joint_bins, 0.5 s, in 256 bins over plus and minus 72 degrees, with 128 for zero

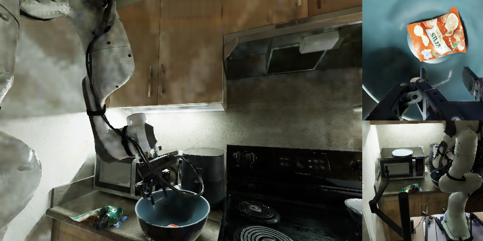R joints 2 -1 -3 -151 -36 162 -19, 485 -6 152, 26 -18 -95, -75 59 -31, 53. Camera -44 -309 423, 92 37 7, 37 -93 2

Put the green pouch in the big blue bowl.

132 126 138 125 119 130 137 176
